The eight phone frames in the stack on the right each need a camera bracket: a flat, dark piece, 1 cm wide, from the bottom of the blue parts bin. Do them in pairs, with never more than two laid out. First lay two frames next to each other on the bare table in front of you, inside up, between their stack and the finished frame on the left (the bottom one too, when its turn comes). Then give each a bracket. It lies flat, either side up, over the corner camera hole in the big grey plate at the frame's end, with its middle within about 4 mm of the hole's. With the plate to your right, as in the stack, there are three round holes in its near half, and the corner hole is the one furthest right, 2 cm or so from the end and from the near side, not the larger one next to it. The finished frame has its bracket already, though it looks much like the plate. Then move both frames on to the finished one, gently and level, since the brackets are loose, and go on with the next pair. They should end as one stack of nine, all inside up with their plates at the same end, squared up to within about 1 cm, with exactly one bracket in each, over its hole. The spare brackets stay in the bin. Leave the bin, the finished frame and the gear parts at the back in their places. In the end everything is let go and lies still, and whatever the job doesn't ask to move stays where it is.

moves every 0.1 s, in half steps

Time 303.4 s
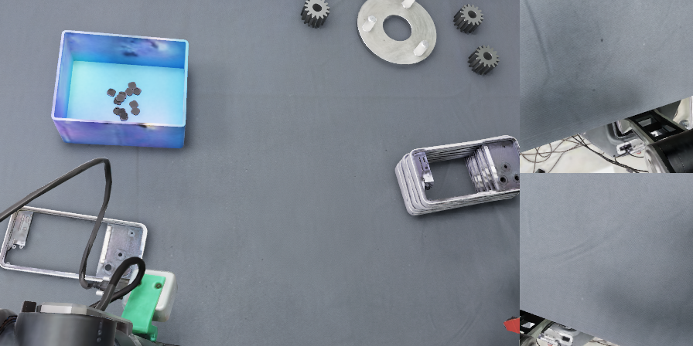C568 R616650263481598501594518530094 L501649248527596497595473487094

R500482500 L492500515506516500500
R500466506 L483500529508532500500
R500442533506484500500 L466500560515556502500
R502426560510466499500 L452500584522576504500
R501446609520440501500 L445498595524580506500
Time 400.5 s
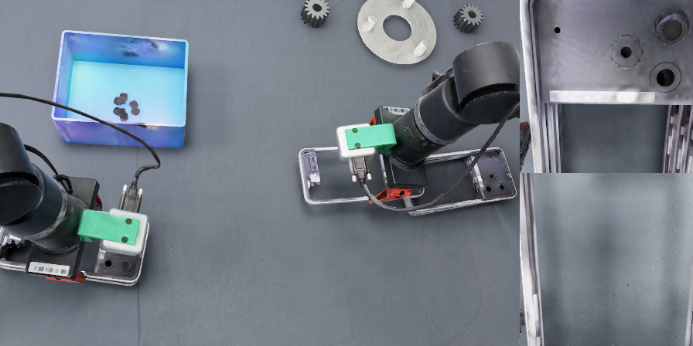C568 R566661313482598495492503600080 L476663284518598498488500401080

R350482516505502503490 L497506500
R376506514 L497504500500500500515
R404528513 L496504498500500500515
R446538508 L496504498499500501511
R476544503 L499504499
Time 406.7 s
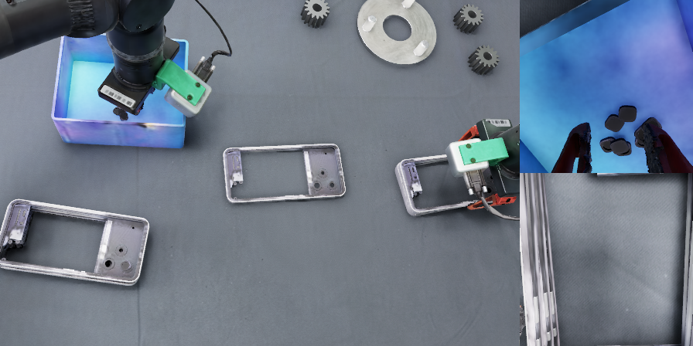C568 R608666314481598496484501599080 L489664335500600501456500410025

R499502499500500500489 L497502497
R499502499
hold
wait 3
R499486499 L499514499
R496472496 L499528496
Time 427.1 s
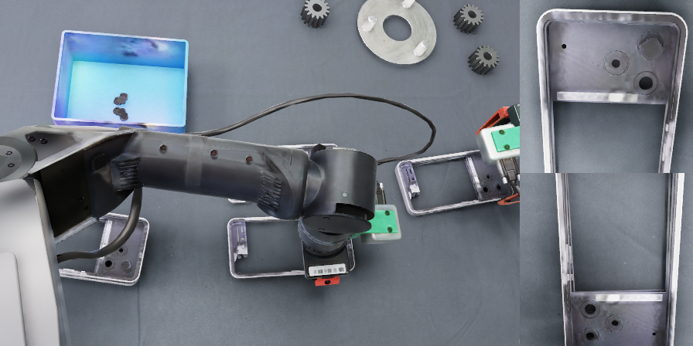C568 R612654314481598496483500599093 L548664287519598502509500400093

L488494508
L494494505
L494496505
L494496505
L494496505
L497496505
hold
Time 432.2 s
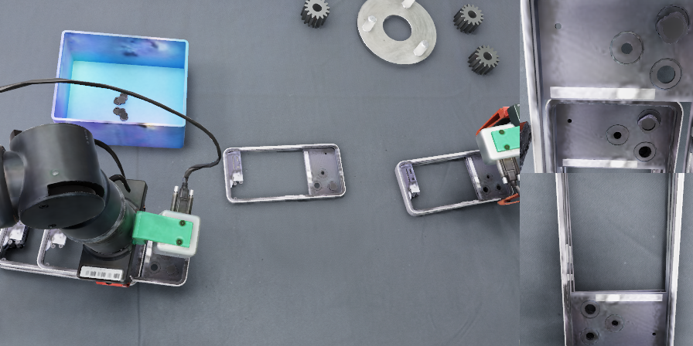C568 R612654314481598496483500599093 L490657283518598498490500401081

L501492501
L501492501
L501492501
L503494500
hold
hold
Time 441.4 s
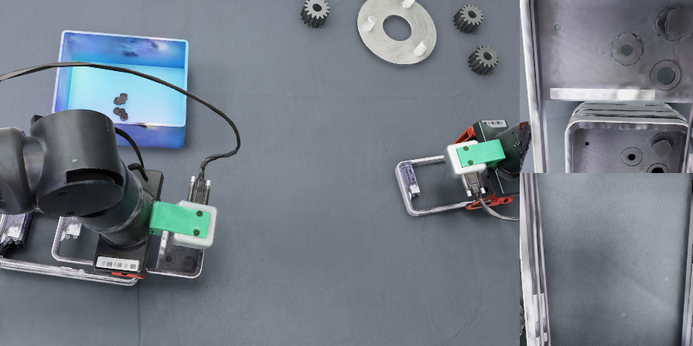C568 R608668315482598496481500598080 L493654284519598498489500401081

R497502497 L468496486
R497502497 L486494494
R497502497 L496494498
R497502497 L500494500
L500494500
L500494500
L500494500
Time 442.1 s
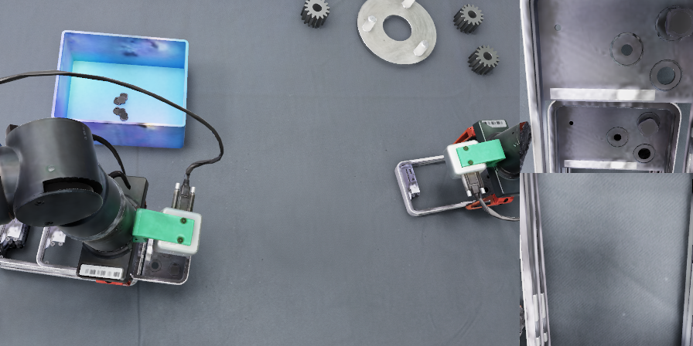C568 R608668315481598496481500598080 L490654283518598498489500401081

L499496501
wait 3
R496484496 L491500502
R492466494 L483500505
R462460499 L459504508500500503490
R437462508503502497490 L440508511
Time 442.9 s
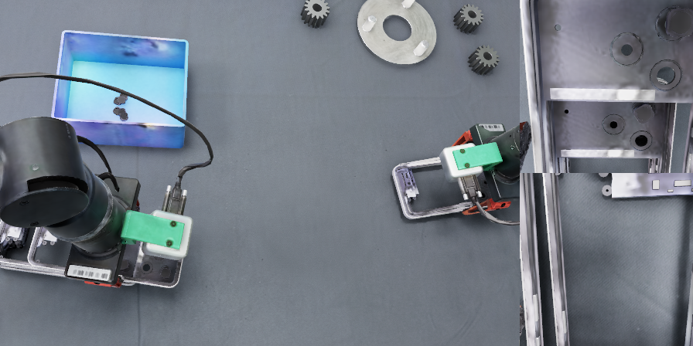C568 R604666312481598494484503599080 L487654283519598498486500401081

R390470515504502499490 L431512513
R359478514504502499490 L434514511
R341484514504502502490 L457522506
R338486514504500502490 L476528503
R339486512504500499490 L493528498
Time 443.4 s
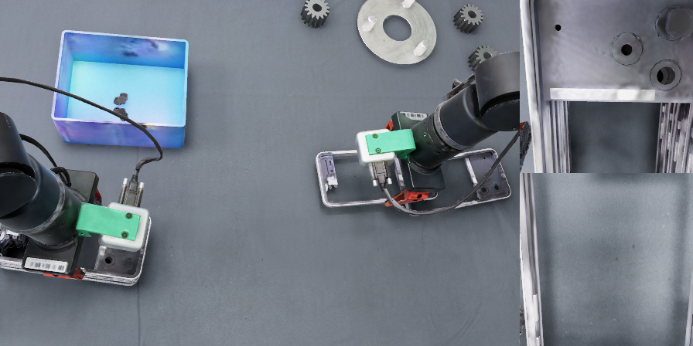C568 R572664313481598495490503599080 L477658285518598498488500401081

R339484510504502499490 L496522498
R351488507 L499512499
R368494508506500500490 L497508500
R416514508 L499506501500500500515
R456534505 L500506500500500500515
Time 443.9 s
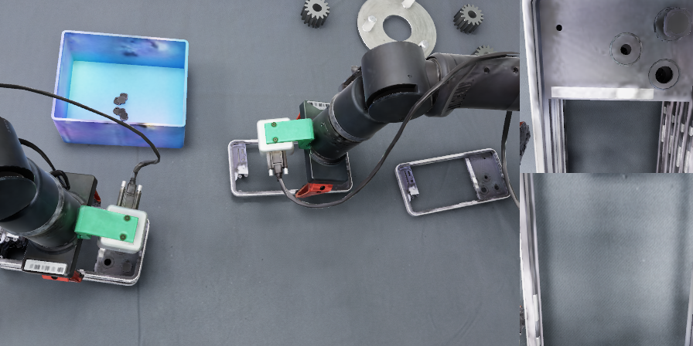C568 R544665315480598498492500600080 L476659284518598498488500401083

R486530502 L500506500500500500511
R501524501 L499506499
R504506507
R507502510
R508502509501502499515
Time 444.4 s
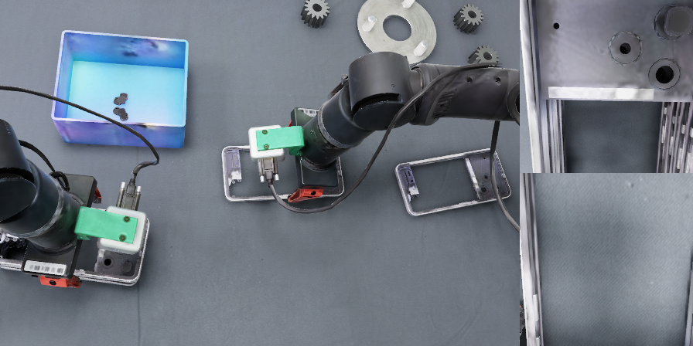C568 R543670315481598498492501600081 L476660284518598498488500401094

R508502509501502499515
R508502509500502497511
R508494512
R507494510
R504496507
R503496503
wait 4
R500484500 L500480500
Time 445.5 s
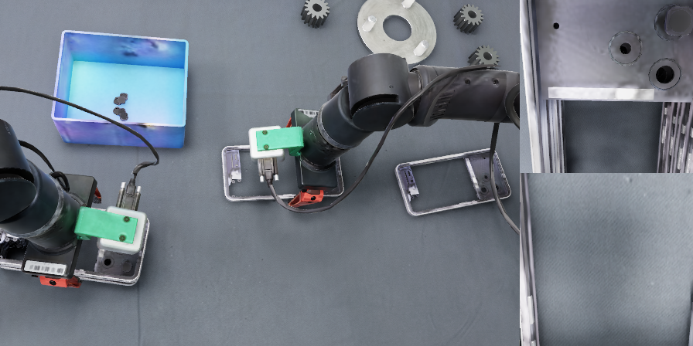C568 R543671315481598498493501600093 L476660284518598498488500401094

R501468501 L500462500
R520440501 L504440526496474504460
R542422505501498501500 L505426547493448507460
R590440513503496500500 L512448573492430509460
R627466515 L516474587491418511463
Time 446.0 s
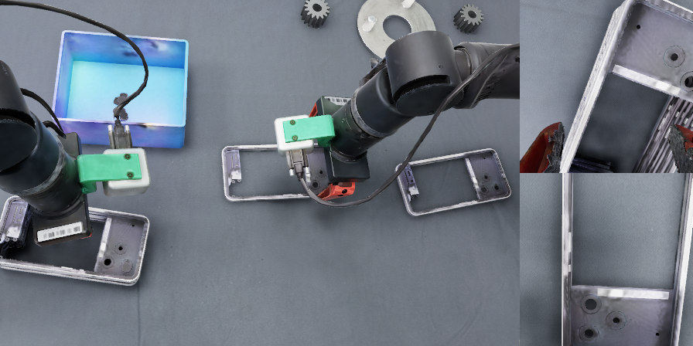C568 R549659314480598497489501599093 L476649291516599498523494403049

R651490513501500499500 L521492589491414511475
R657496510499498499500 L521494589491412511489
R657498507499500499500 L522494588492412509500
R654498504500500500500 L522494588494412511500
R651498501 L522494588495412510500
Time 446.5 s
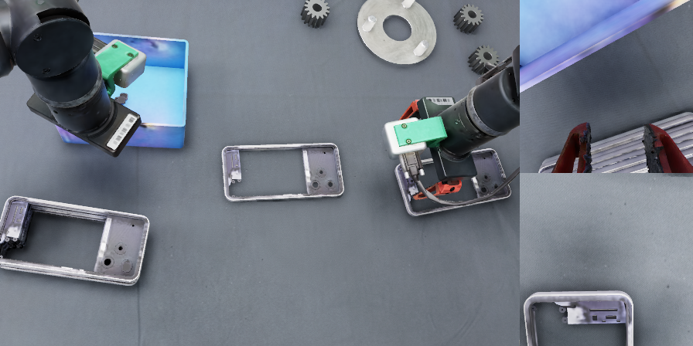C568 R585656315481598497482499598093 L479649313507600499592493460025

R651498501499502499500 L522494588498412510500
R633498502 L521508583498414510500
R612498502500502500500 L521522580500418508500
R577498499 L518554553500450506500
R550500498 L516580524500480503500
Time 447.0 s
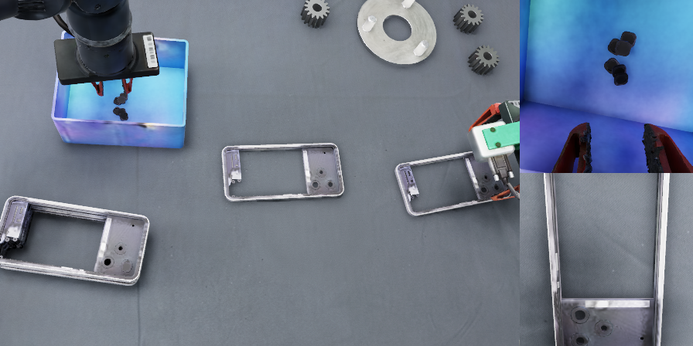C568 R611655316482598497481499598093 L481655331500600501597500522025

R521500497 L510574499497494500500
R506502497 L506550495
R499502496 L504520499
R497502497 L504506502
R497502497 L506500500
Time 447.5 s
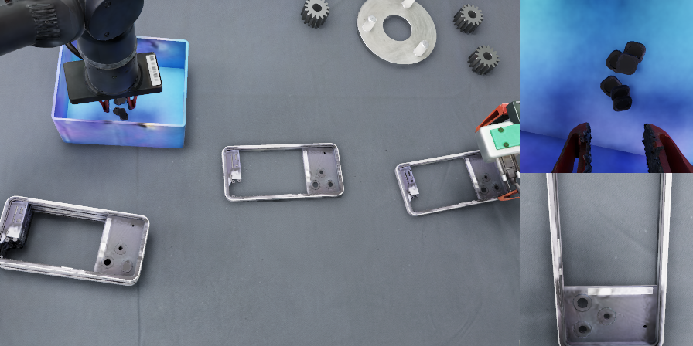C568 R612655316482598497481499598093 L482664330500600500597500525024

R496502496 L506500500
R497502497 L506500500
R499502496 L506500500
hold
hold
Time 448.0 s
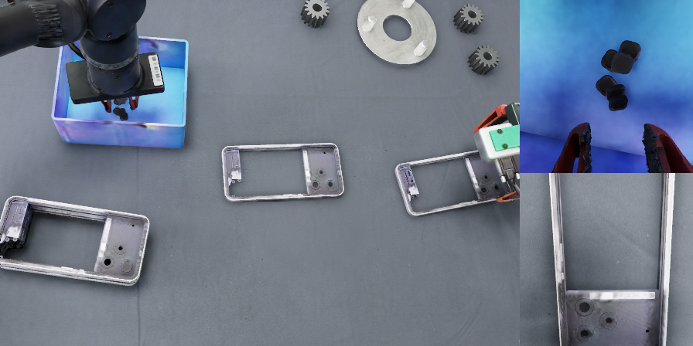C568 R612655316481598497481499598093 L482664330500600500597500524024

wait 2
R494510500 L501514499500488500500
R487522498500498500500 L504526499500476500500
R480546496499496499500 L504534496499480501500
R472564496499494499500 L506532497499488501500
R476562492 L504524499500494500500
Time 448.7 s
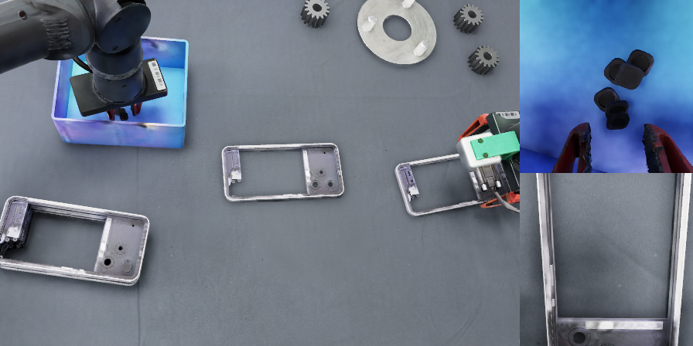C568 R610662315482598496480500598093 L483669330499600500593501536024

R485552492 L503520500
R495536497 L500510500
R500524500 L500504500
R499512501 L500502500500500500476
R500506503 L500502500500500500476
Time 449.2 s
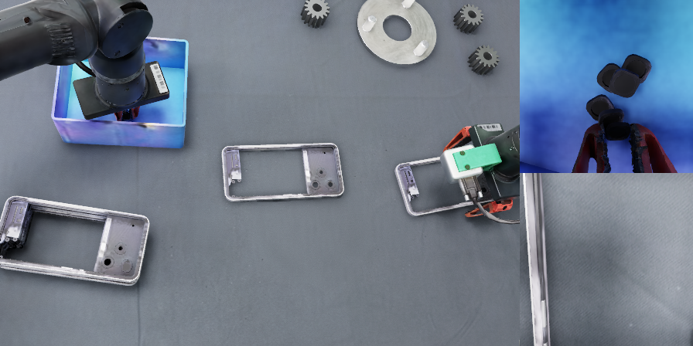C568 R608670314482598495479501598093 L484671330500600500593500537012

L497502497500498500489
L499502499500498500492
L499502499500500500492
L499502499500500500492
R500500500500500500474
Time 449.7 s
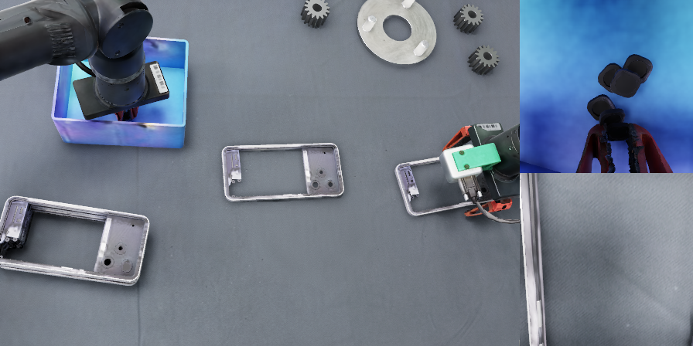C568 R608670314482598495479501598088 L484671330500600500593500537009

R500500500500500500474
R500500500500500500485
R500500500500500500489
R500500500500500500489
R500500500500500500489
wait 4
R499484499
R499468499
R482454492
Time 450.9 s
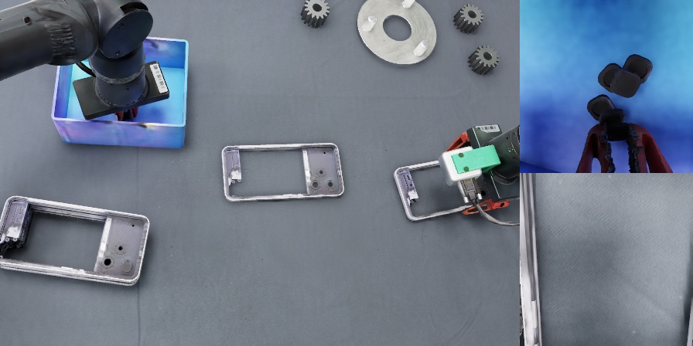C568 R607669313481598495477501597080 L484671330500600500593500537009

R465448488503504500490
R426462475503504500490
R397480463503504500490
R370492450501502501490
R360496443500502503490
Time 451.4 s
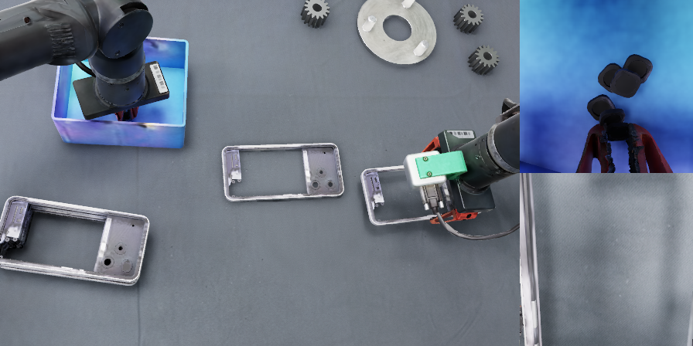C568 R591662307482598498486500599080 L484671330500600500593500537009

R357496443499500501490
R358498437499500501490
R356498438500500503490
R356498435500500503490
R374504441499500501490
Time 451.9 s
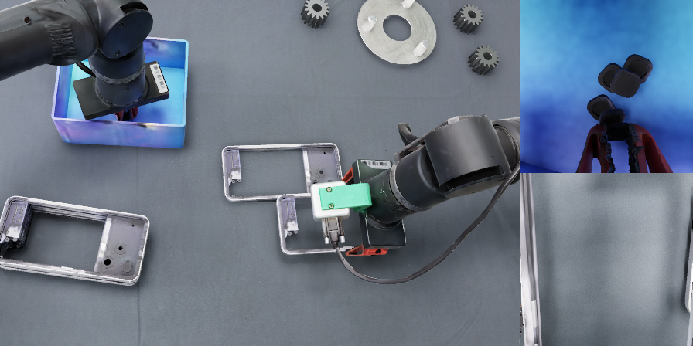C568 R557662294482598499492500600080 L484671330500600500593500537009

R392512449499500501490
R432530467
R466542480
R493538490
R499526493
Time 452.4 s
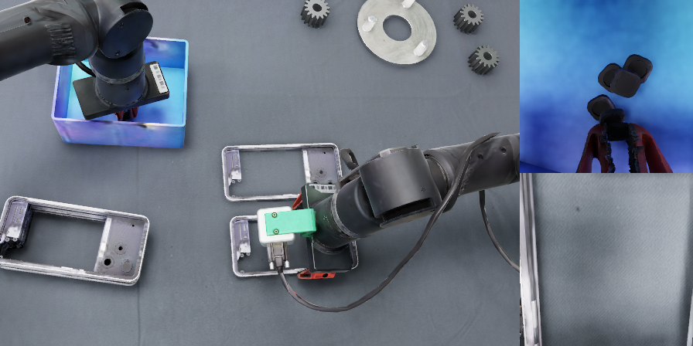C568 R545669288481598498492500600080 L484671330500600500593500537009

R501512499
R503504500
R503500500500502500515
R501500501500502500515
R501500501500500500511
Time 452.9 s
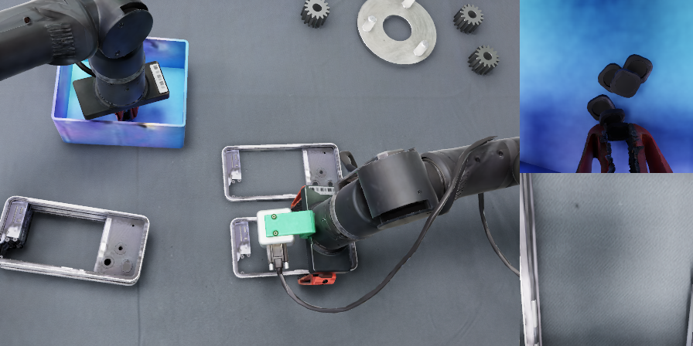C568 R546670288481598498492500600092 L484671330500600500593500537009

hold
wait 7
R501484501 L501488499
R501468501 L501476499
R519442510 L500434500
R538422525 L497394505
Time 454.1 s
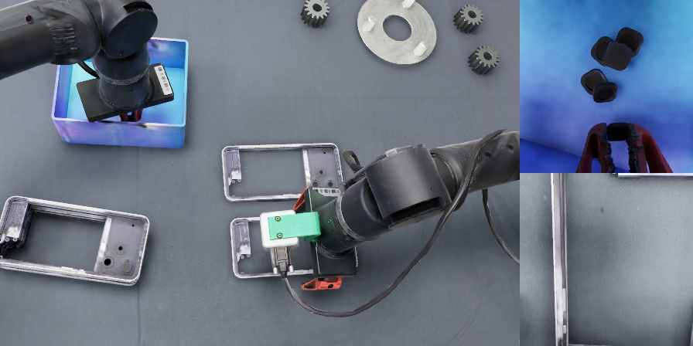C568 R547664286480598495491503600093 L485667328500600499593500537009

R582442550 L517378507504526499492
R614470567506502497500 L543386497504550496492
R638492570504506496500 L576428477503574492492
R644498567503506497500 L592462471505588490492
R645498566501506499500 L604480466508592491492
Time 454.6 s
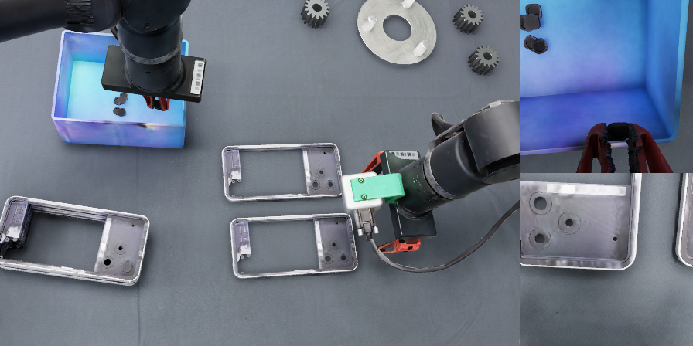C568 R568659297480598497489501599093 L495651325504600501600496492009

R646496568500508497500 L611486462508594491492
R645496566502508496500 L613490461509596489492
R642496566502508496500 L611492462510594491492
R624496555501508499500 L610494461512594492492
R608496548501508499500 L613494461513594491492
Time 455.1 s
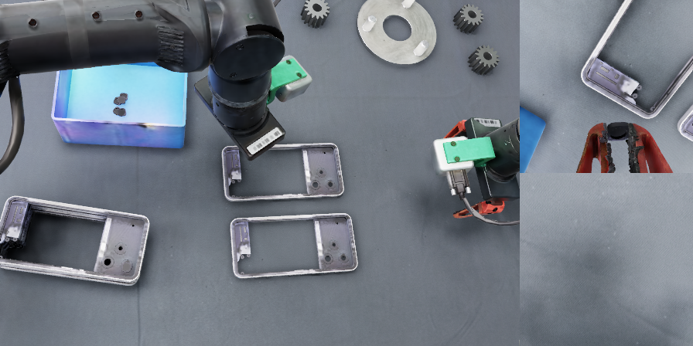C568 R600658311480598497490501599093 L523650315513599501553494415009

R575496532500506497500 L618510464513584491492
R550496523500506497500 L621526467513576494492
R525496513 L606544475507552496492
R508496506 L590554487503528497492
R503498503 L555544499501510499492
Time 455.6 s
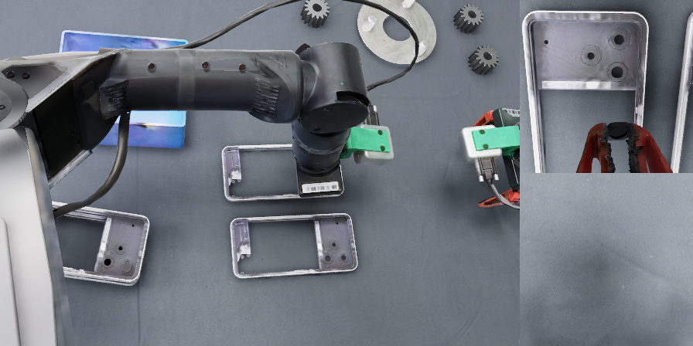C568 R608658314481598497492501600093 L547660310519598502508500400009

R501498501 L535528501
R501498501 L515508505
R503498503 L507498505
L500492506
L500492506
L500492506
L500492506
L500494506
L498496504
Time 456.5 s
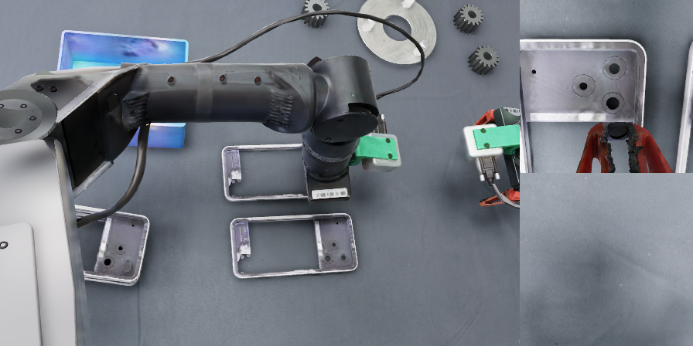C568 R608658315481598497492501600093 L550663309519598501508500400009

L498496504
L500496503
hold
hold
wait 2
L507508499
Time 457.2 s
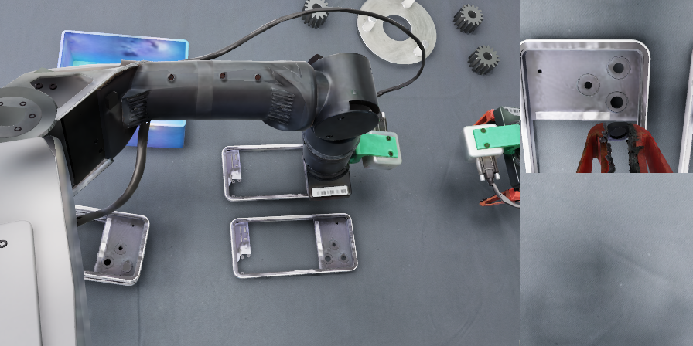C568 R608658315481598498492501600093 L550663310519598502508500400009

L514518498
L523528496500498500492
L527536492
L523530490
L517520492
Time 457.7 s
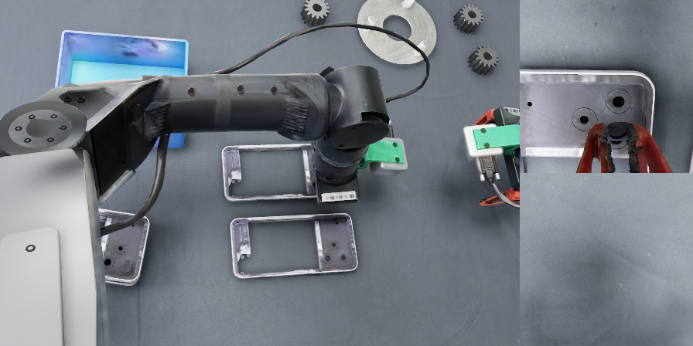C568 R608658315481598497492501600093 L554667310518598502509501400009

L512514495
L510512496
L506510495
L502508496
L502506496
